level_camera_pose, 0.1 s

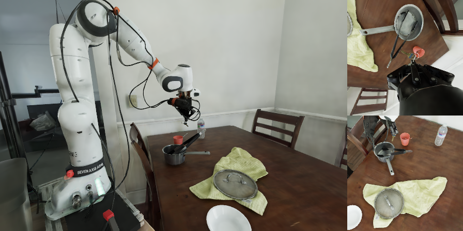R 74 223 896, 4 94 34, -79 -18 59, 2. Camera 483, -1 21 98, 100 4 0
R519556474504594534421482559002

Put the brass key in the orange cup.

R515566499506591542432473568000
